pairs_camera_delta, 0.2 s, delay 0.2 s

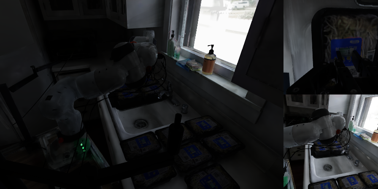R 47 -152 1245, -1 85 53, 40 49 -78, 24. Camera 673, 0 -85 -53

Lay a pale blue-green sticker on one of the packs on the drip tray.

position x=-5 y=+8 z=-1 rotation rx=-0.1 ry=+0.7 rz=+0.4 grip=-24
